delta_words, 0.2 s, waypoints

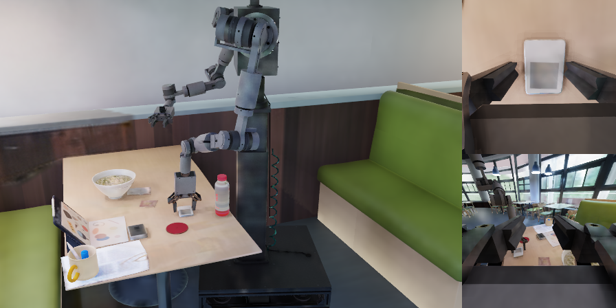R -352 593 2038, -5 10 -99, -100 -1 5, 44. L -212 918 1778, -8 96 27, 97 1 25, 73. Base. Camera 934, 0 34 94, 100 0 0

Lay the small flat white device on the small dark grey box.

R right 0 open 1 L right 6 down 3 away 4 tipright 1 open 1 B500500500
